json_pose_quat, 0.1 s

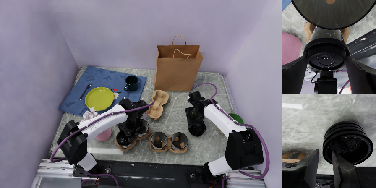R 260 -239 65, 18 2 -98, 9 -100 0, 26. L 166 131 116, -1 0 -100, -71 -71 0, 74. Camera -120 39 935, 56 3 -83, 5 -100 0
{"right": {"position": [0.260, -0.239, 0.065], "rotation": [0.006, -0.995, -0.045, -0.089], "gripper": 0.026}, "left": {"position": [0.166, 0.131, 0.116], "rotation": [0.001, 0.924, -0.383, -0.003], "gripper": 0.074}}

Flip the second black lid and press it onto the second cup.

{"right": {"position": [0.261, -0.239, 0.062], "rotation": [0.000, -0.995, -0.050, -0.085], "gripper": 0.027}, "left": {"position": [0.165, 0.132, 0.114], "rotation": [-0.002, 0.924, -0.383, -0.008], "gripper": 0.070}}
